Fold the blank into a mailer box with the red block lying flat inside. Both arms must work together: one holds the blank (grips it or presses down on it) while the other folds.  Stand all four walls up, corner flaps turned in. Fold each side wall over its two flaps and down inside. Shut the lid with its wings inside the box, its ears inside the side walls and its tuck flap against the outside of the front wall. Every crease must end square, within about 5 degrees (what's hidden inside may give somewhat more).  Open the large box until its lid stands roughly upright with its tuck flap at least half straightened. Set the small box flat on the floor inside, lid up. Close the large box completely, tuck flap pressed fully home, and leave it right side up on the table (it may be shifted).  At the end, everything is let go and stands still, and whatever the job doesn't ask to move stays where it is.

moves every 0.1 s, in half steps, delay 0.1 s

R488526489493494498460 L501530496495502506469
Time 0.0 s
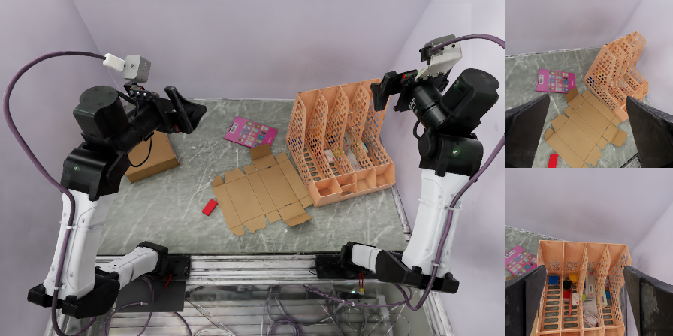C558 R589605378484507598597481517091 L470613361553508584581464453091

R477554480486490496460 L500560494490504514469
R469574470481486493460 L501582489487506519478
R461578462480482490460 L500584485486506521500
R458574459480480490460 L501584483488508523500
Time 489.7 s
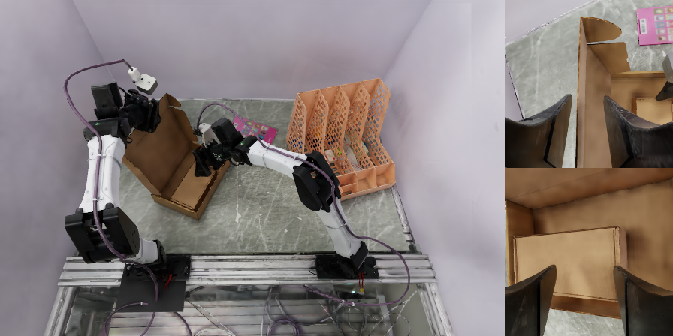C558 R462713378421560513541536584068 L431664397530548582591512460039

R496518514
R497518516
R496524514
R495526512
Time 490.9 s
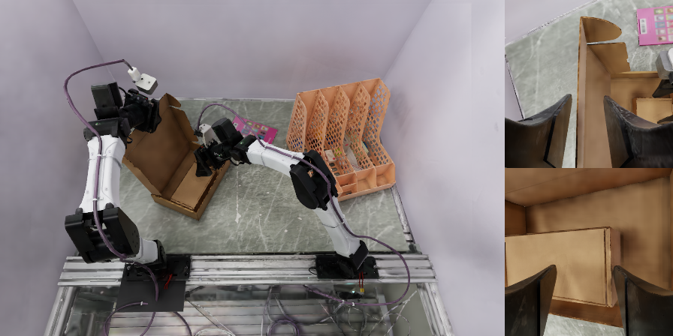C558 R462716380422561511539536585068 L431664397530548582591512460039

R496490501
R496492501
R496490501
R498492501
R498492501
R498494501
R498494501
R500494500
R500496500
R499496498
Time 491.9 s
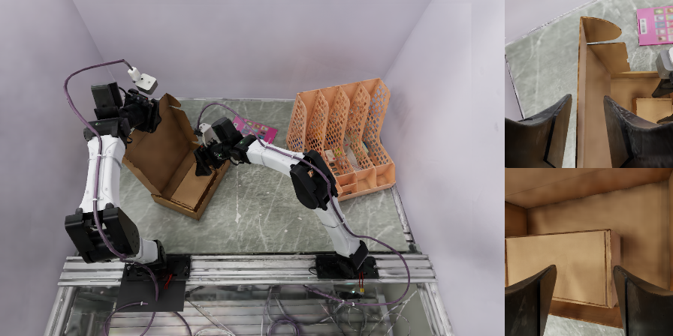C558 R462715381421561511539536585068 L431664397530548582591512460039

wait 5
R503484501500500500488 L498498501499500498468
R503470503500502500488 L494496502499500496468
R517444495500500500492 L494496502499502496478
R531422486 L496502499
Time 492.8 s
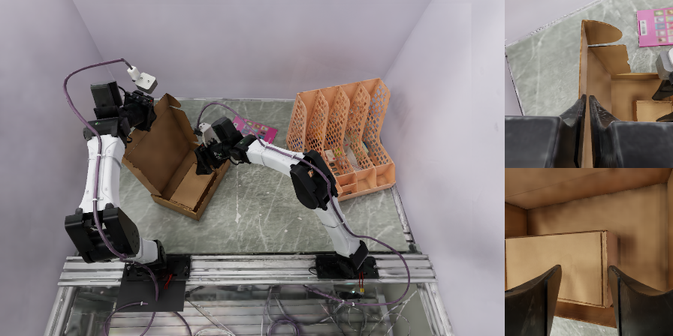C558 R461715381421560511539535585056 L431663397530548583591512460006

R538418482 L497508497
R561430493505500494500 L499510496
R583462503508498487500 L499508496
R604500509507498477500 L499508496
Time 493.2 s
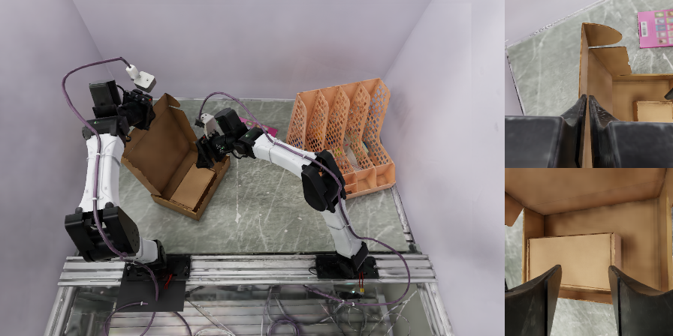C558 R465700380419557514538533587056 L431662397530547583591512460005

R613520512507498470500 L501508497
R615522512509496468500 L511504494499502503500
R612514509513496467500 L518500492502500508500
R614512508513494469500 L531498486507500515500
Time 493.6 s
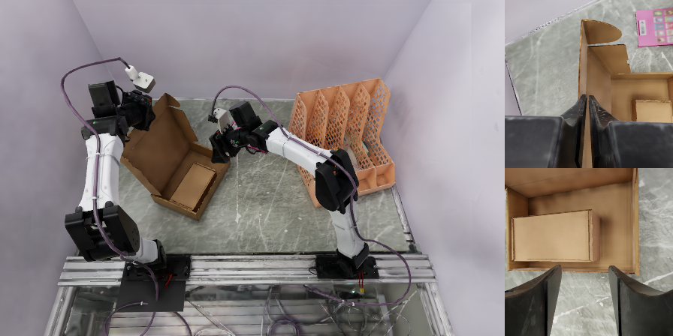C558 R478698384424562517540525588056 L430663397531548582591511460005

R617516505512496471500 L538498482509500520500
R613522504509496474500 L541498477509498522500
R612526502507496475500 L542498474512498525500
R611526505507496475500 L541502477516496531500
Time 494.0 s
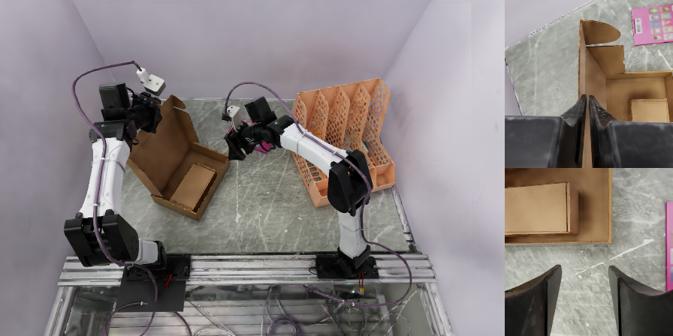C558 R493697387429567521540514590056 L437662395530549582589516458005

R605526500507496475500 L541502477517494533500
R608524502507496477500 L543506476517494534500
R609522501507496477500 L541508477517492534500
R604522498507496477500 L535510478517490534500
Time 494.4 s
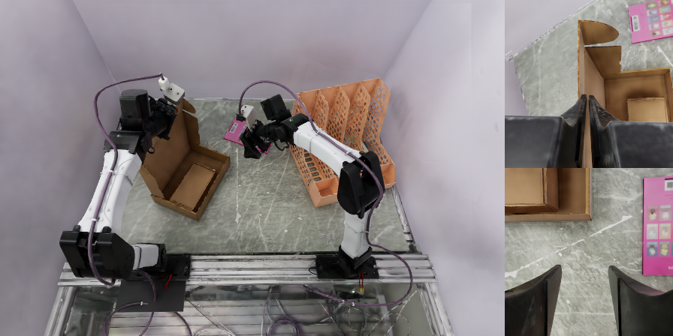C558 R506697389434571525540506591056 L446663391526547584585530457005

R578522494502496480500 L541514477520490538500
R548524487499496484500 L547518475522488541500
R526526483494496487500 L552526471525488545500
R519528481492498488500 L552530471525488547500
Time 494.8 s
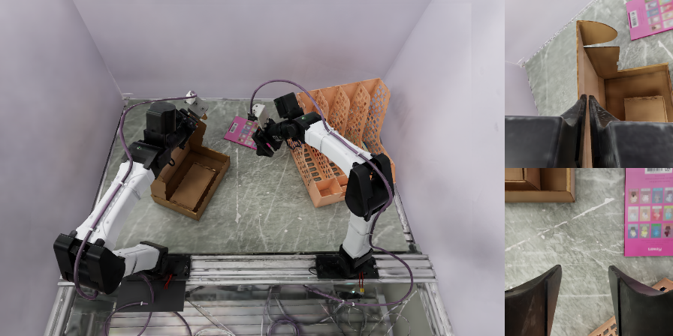C558 R515696392437572528539499592056 L457666386520545587578546458005

R517528482491500490500 L544532473527486546500
R517528482491500490500 L540534475529484545500
R515526483491500492500 L536536476531484545500
R511518488494500494500 L538542480531484545500
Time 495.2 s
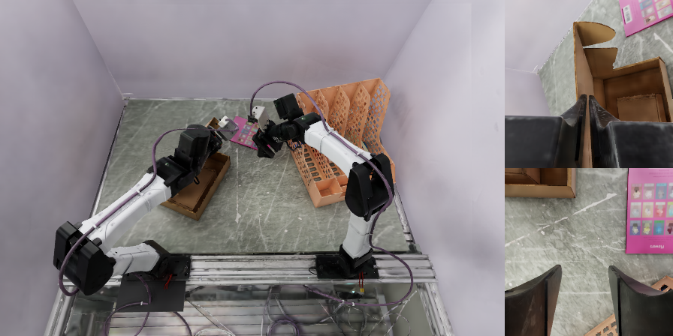C558 R517698390438574526538499592056 L470673380514541590565565460005

R506508494 L532544482530484543500
L526542483529484539500
L509524489524484528500
L503520491522484522500
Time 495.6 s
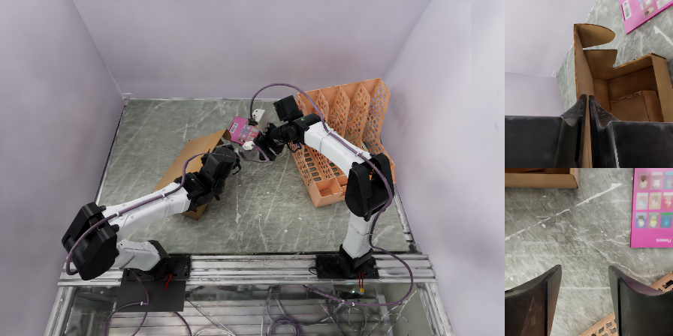C558 R518700389440576524538501592056 L478681377506533594550581468005

L505520488519488519500
L505526484516490518500
L507530483512494517500
L505532482509496516500
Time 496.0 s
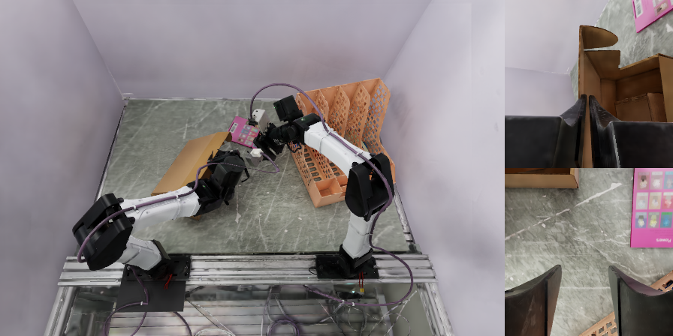C558 R518700389440576524538501592056 L480683377499525597544587478006

L505534482507496515500
L507538481504498513500
L505538482502498512500
L505540482499500511500
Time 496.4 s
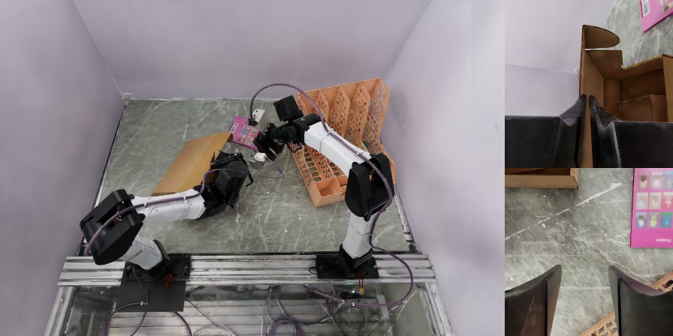C558 R518700389440576524538501592056 L482684377496520598540590483006

L507544481499502511500
L507546481497502511500
L505546482497502511500
L503544482495504510500
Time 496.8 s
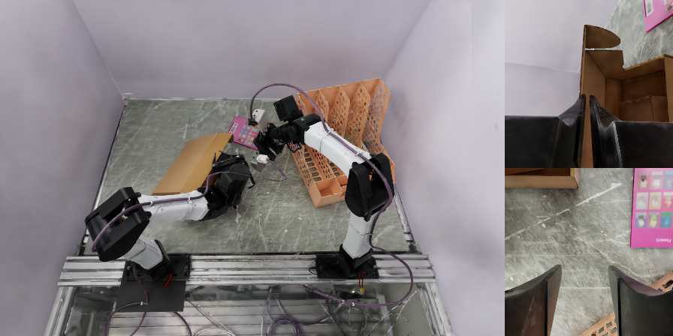C558 R518700389440576524538501592056 L482684376494518598538592486007

L503542482494504508500
L503542482494506506500
L503542482494506506500
L503542482494506506500
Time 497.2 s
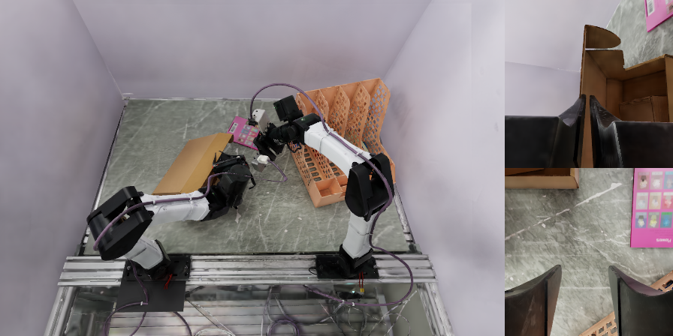C558 R518700389440576524538501592056 L482684376493517598537592487007

L501540485492504507500
L501540485492504509500
L501538485490504509500
L491522490488504502500
L481506493485504492500
L468490500481504485500
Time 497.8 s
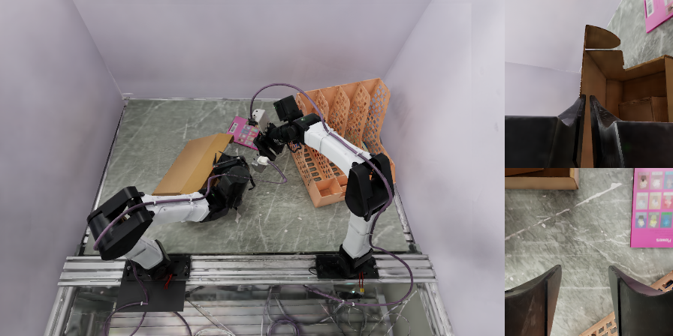C558 R518700389440576524538501592056 L483685376494516599538592487007

L459472504480504475500
L449454512480502469500
L438444517480498464500
L433440519482496462500
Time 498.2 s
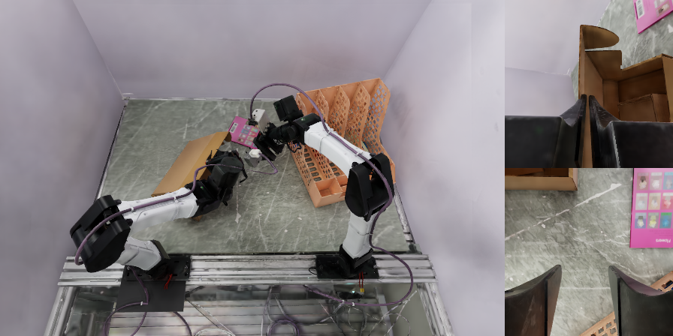C558 R518700389440576525538500592056 L478681377501526596546585476005

L435438519482498462500
L432442517483500459500
L430442518482500457500
R471498495501500504500 L428448519482502457500
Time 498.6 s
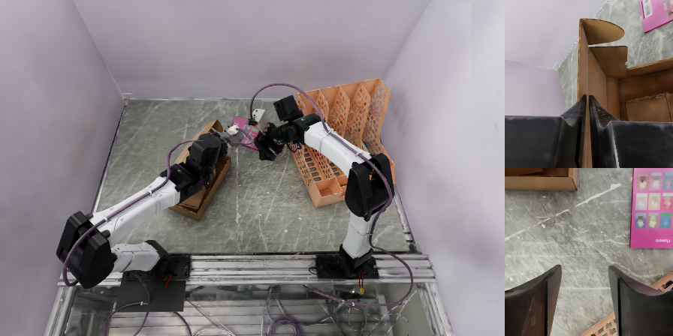C558 R518700389440576525538500592056 L467673382504535594562573470005

R440496490502500506500 L432450517484502457500
R439498488502502506500 L454462508488504468500
R424498484502502506500 L456468508488506468500
R419500488502504508500 L453468511488506468500
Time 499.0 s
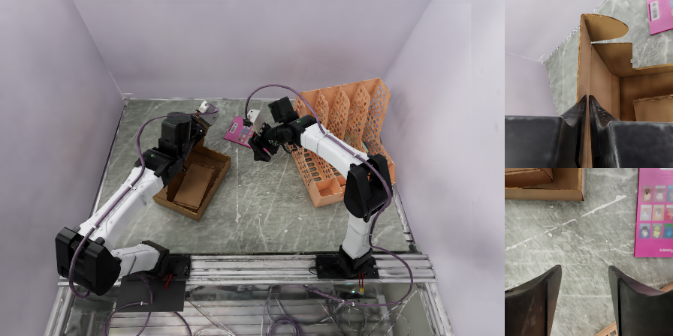C558 R512698387438574525537500593056 L456668387509542590575557466005

R434504498502506506500 L456468512491504471500
R424506499502506506500 L452472515491502471500
R418508501502506506500 L461478516491506471500
R430512503501506504500 L467478515495504477500
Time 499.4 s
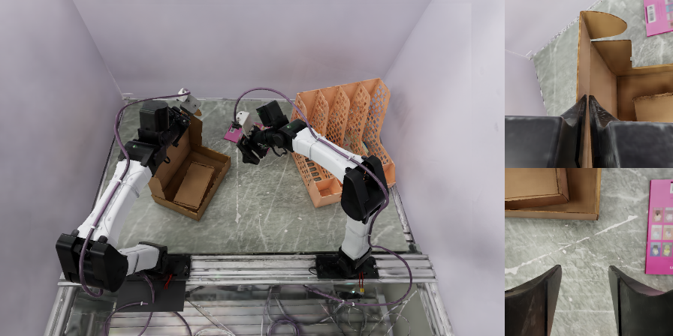C558 R502697384435571526537500593056 L448666389516546587582543463005

R422512498502506506500 L463478516494502475500
R418510499502506506500 L468478512494504475500
R428508504502506506500 L472480511495502478500
R423508501502506506500 L472480511496502482500
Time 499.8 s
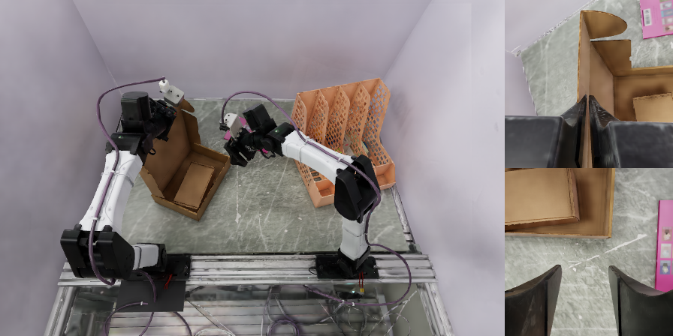C558 R491696382433569527537500593056 L441665392521548585587531461005

R429512500502506506500 L483480507500502485500
R429510501502506506500 L483480505500502485500
R444512503501506504500 L485480505501500491500
R451512505501506502500 L492482502503500495500
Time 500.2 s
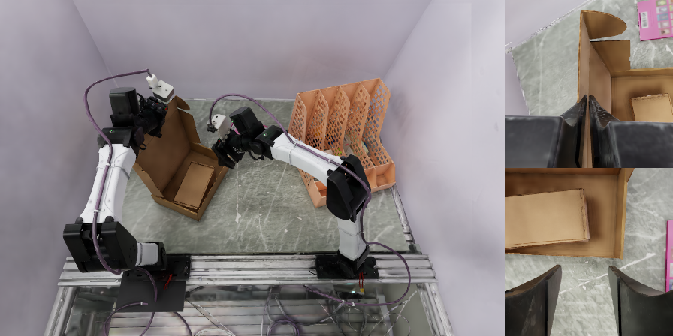C558 R482696381430566527537500593056 L438665394525549583588523459005

R458512507501506502500 L496482499
R458512507503506501500 L496480499
R461514502 L494480500
R463516501 L494480500
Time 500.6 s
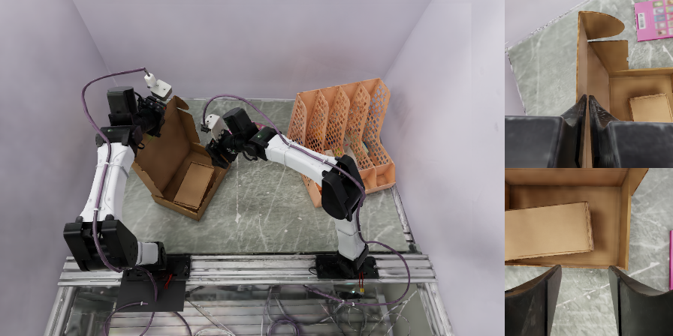C558 R477695380429565529537500593056 L438665394527549583589521458005

R466514505501504502500 L494480502
R468516506 L494484502
R470516503 L496490499
R470516505 L496494499
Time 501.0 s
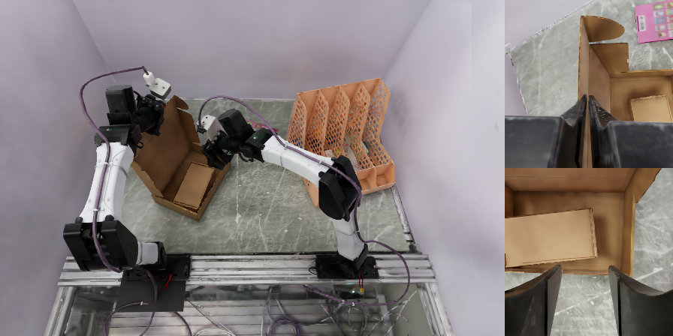C558 R473695379429564529538500593056 L438663394527548583589521459005

R474516504 L497494499
R480516504 L498494501
R485518505 L498494501
R485518507 L498494501
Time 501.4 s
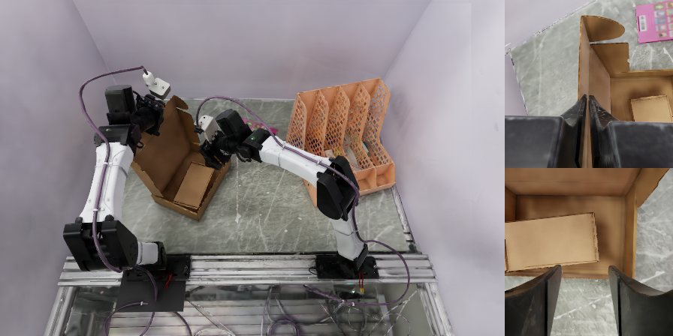C558 R472695379429564529538500593056 L437663394527548583589521459005

R485518507 L498494501
R487516504 L498494501
R492512502 L500496500
R496502501 L500496500
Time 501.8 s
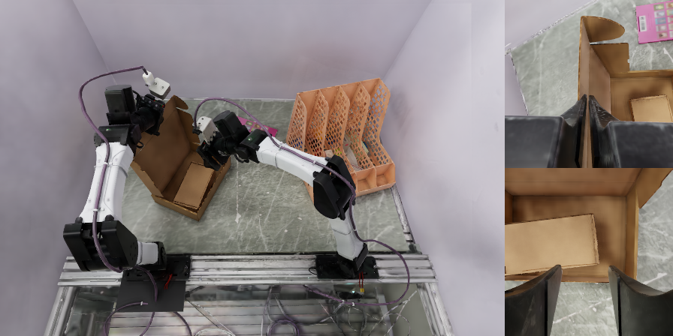C558 R470698380430565530539500592056 L437663394527548583589521459005

R499494503
R499492503
R501494502
R500496500
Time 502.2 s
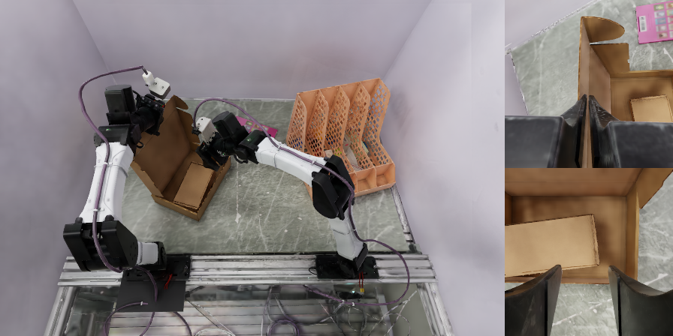C558 R470698380430564530539500592056 L437663394527548584589521459005

hold
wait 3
R484516482500496500500
R464532467499490498500
R449548451499486496500
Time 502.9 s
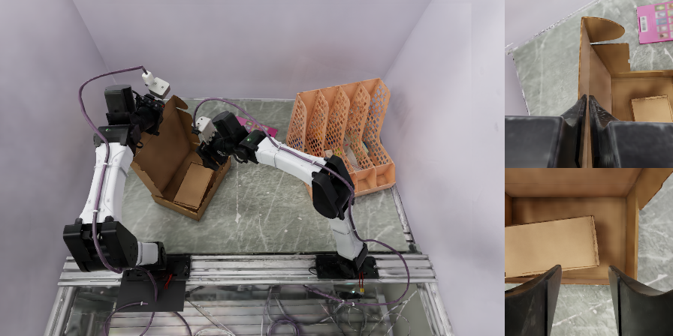C558 R469697379429564530539500592056 L437663394526548584589521460005

R440568442498484492500
R443574447498484492500
R451562457498488494500
R462540472499490498500
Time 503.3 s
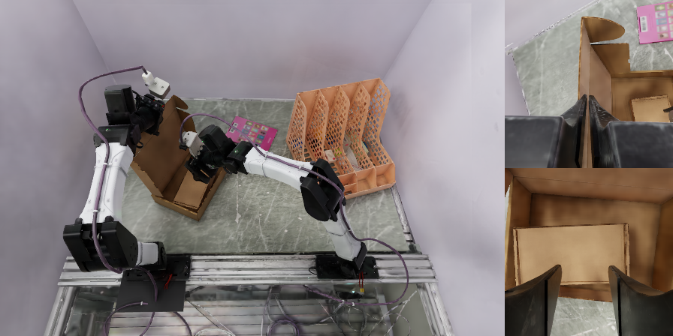C558 R460706370428566522530500595056 L437663394526548584589521460005

R477528488
R487524500
R497530503
R501542502
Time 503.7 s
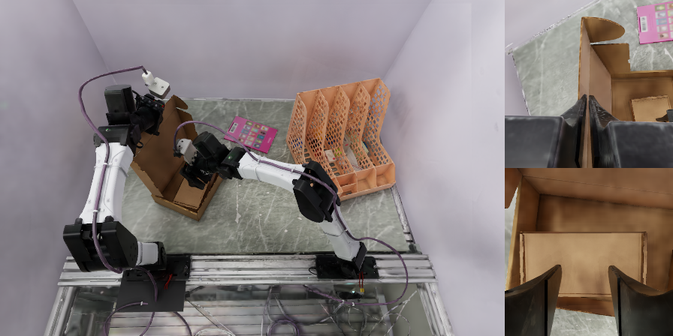C558 R456709367427565521528500596056 L437663394526548584589522460005

R506546498
R509552495498500492500
R511554494497500490500
R511552494498500492500
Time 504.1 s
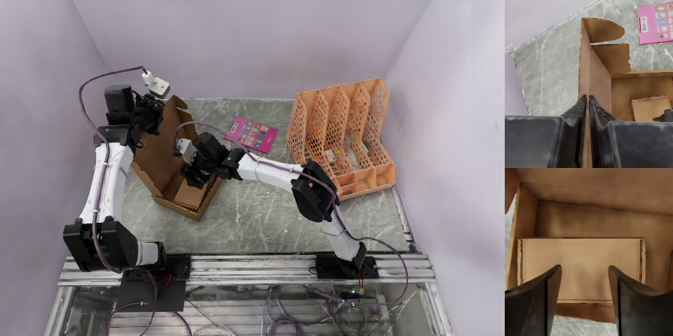C558 R455710368426564522528499596056 L437662394526548584589522460005

R513554494498500492500
R514554491498500492500
R512552492498500492500
R510548493498498492500
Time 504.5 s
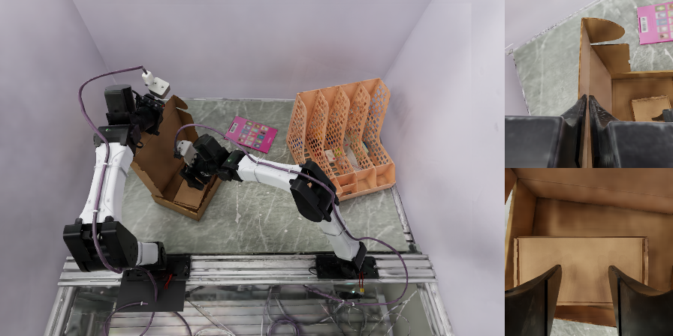C558 R455712368426564522528499596056 L437662394526548584589522460005

R510548493496498493500
R512548492495498491500
R514548491495500491500
R514546491497500490500
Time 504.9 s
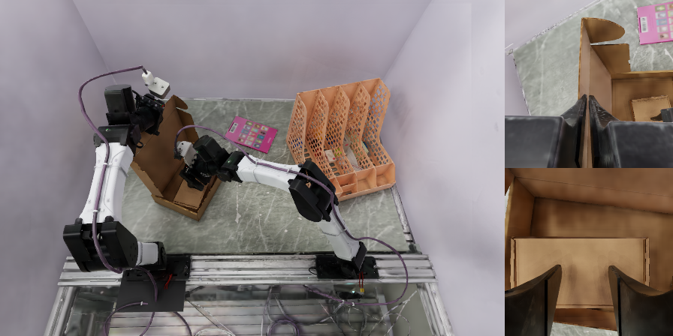C558 R455713368426563522528499596056 L437662394526548584589522460005

R514544491497500490500
R514542491498500492500
R514540491496498493500
R514540491495498491500
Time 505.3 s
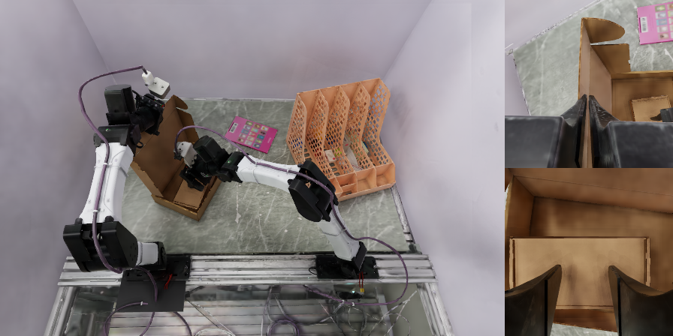C558 R455714368426563522528499596056 L437662394526548584589522460005

R512538492495498491500
R512536492498500492500
R513528494498500492500
R509518495
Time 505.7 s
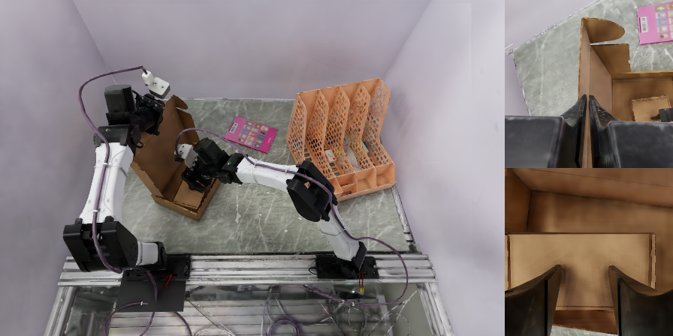C558 R455717368427564522528499596056 L437662394526548584589522460005

R513518494496500493500
R510516493496500493500
R510516493496500493500
R511516494496500493500
R511516494496500493500
R510516493496500495500
R511516494496500495500
R511516494496500495500
R511512494496500495500
R511510496496502495500
R513510502496504493500
R514512506496506495500
R516510512496508495500
R518512517496512495500
R517510520496514495500
R518510524496516495500
R520512531496520495500
R522510535496522495500
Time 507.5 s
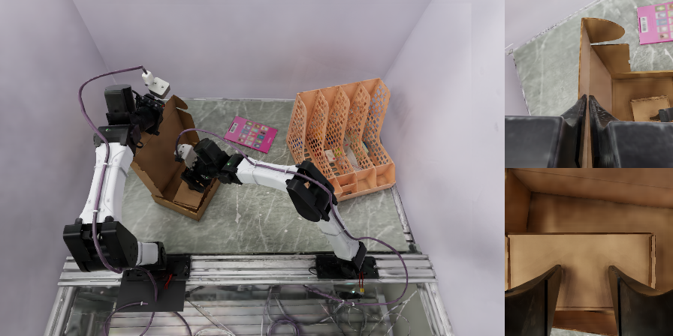C558 R455717368426564522528500596056 L437662394526548584589522460005

R522510535498522494500
R523512539498522494500
R523512541498522492500
R524512543498522492500
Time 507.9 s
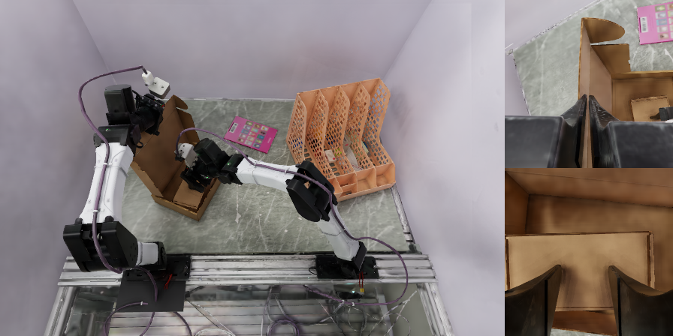C558 R455717369427564523530500595056 L437662394526548584589522460005

R524512543498522494500
R521512540498520494500
R520510538499518496500
R520512538499516496500
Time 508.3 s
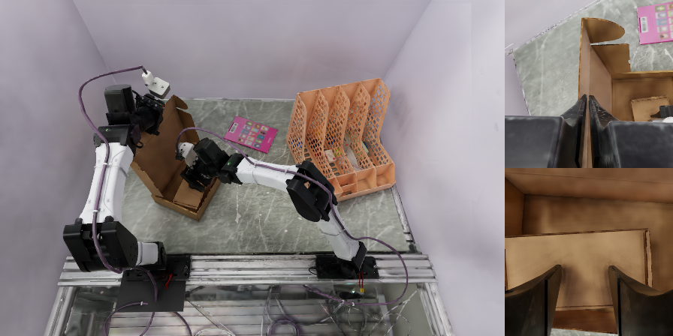C558 R455717369428565525533500594056 L437662394526548584589522460005

R520510538499516496500
R520510536499516496500
R519510534499514496500
R515510527499512496500
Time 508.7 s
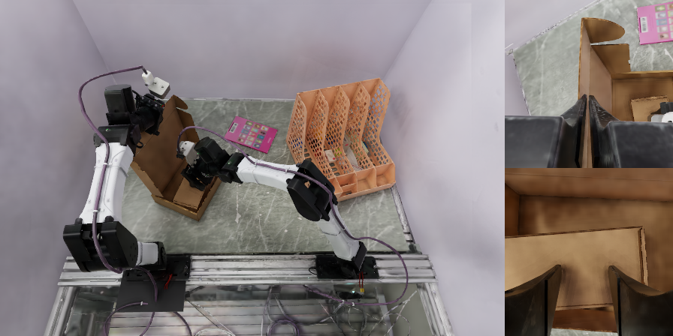C558 R456717371429565527536500593056 L437662394526548584589522460005

R511510522499508496500
R508510512499506496500
R506510505
R504510499
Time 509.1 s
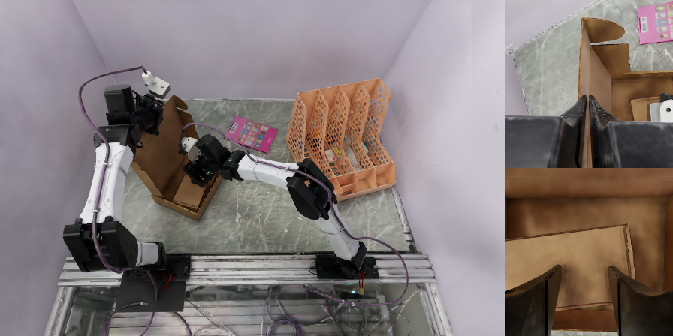C558 R457717374430565530540500592056 L437662394526548584589522460005

R504510499
R504510499
R502508508
R503508516
R505508522
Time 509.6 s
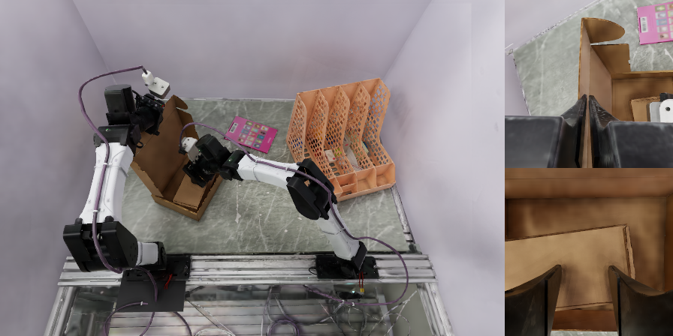C558 R457717375431565530540501592056 L437662394526548584589522460005

R510508524
R510508518
R509508514501494497500
R507508510501492497500
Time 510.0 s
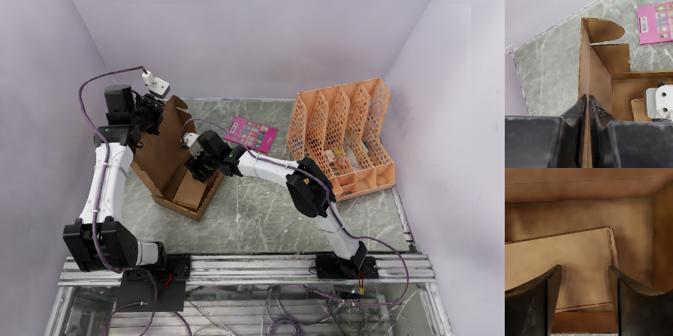C558 R459717379432566532543501590056 L437662394526548584589522460005

R506508511501492497500
R507506515503492497500
R509506516503492497500
R510506520505492496500
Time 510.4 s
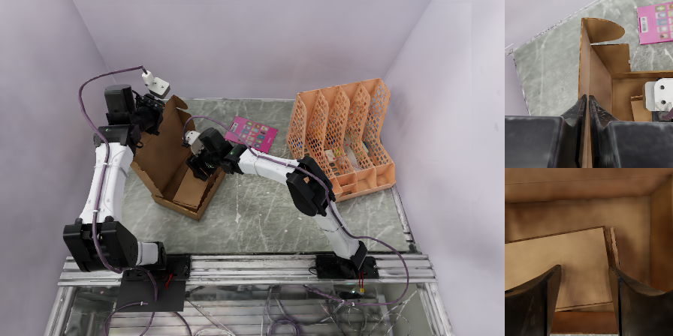C558 R459717380431566531543503590056 L437662394526548584589522460005

R512506524505494496500
R514506525507494496500
R514506525507494496500
R513504521510494497500
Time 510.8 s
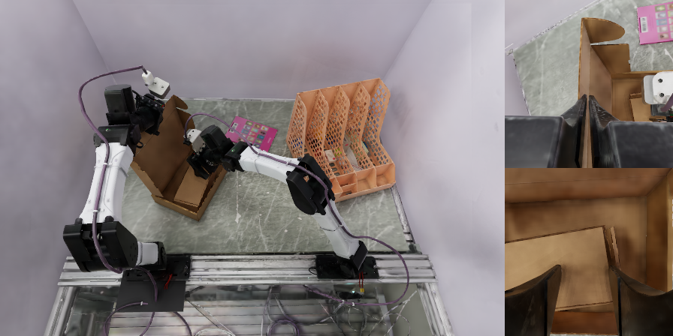C558 R460717382431566529542504591056 L437662394526548584589522460005

R510506520509494495500
R509506516509494495500
R507504515509494495500
R509504514510494497500
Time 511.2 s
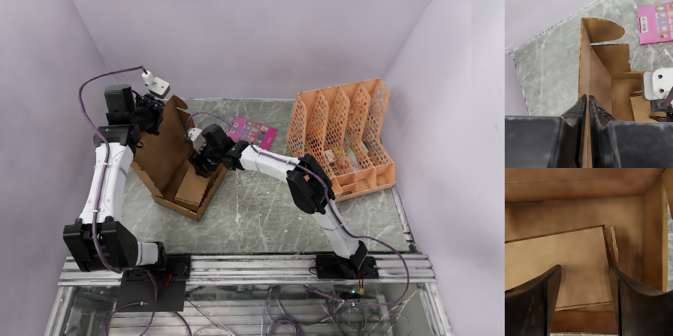C558 R461717383431566529542504591056 L437662394526548584589522460005

R507504515510494497500
R507504515510494497500
R507504515510494497500
R507504515510494497500
R507504515510494497500
R504504507510494497500
R501502502510494497500
R499500498510494497500
R498498494510494497500
R498494494510494497500
R498490492510494497500
R498482494510494497500
R498474494510494497500
R498462494510494497500
R498450494510494497500
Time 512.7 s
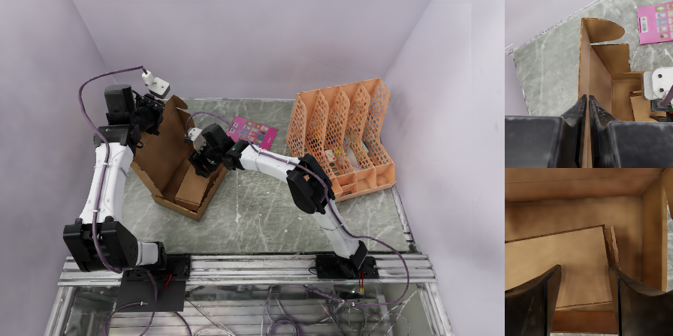C558 R461717383431566529542504591056 L437662394526548584589522460005

R496450495510494499500
R490450495511492503500
R484450495513490507500
R480450496513490508500
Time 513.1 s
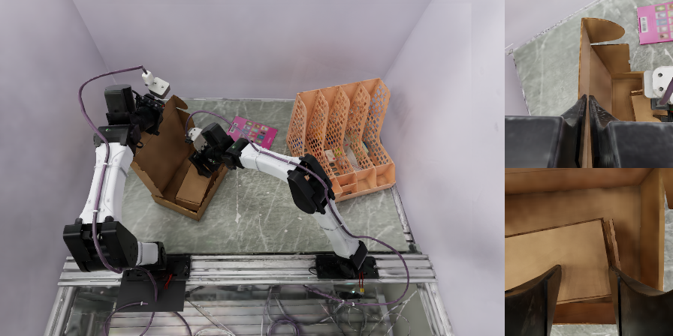C558 R463717383435570529544503590056 L437662394526548584589522460005

R480450496513490508500
R480450496513490508500
R480450496511490509500
R480452496511492509500
R482452497509494510500
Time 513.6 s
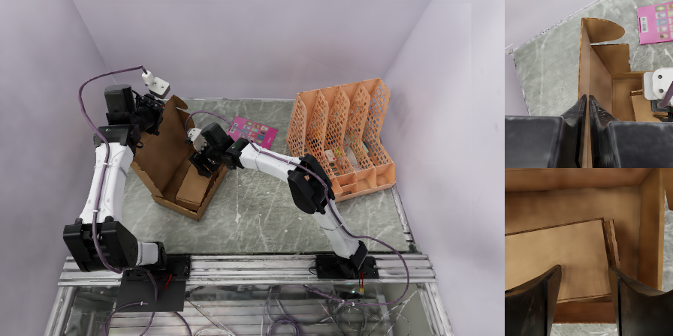C558 R463717383435571529542502591056 L437662394526548584589522460005

R483454499507496510500
R484456501506498511500
R484456501504498511500
R481458500504498513500
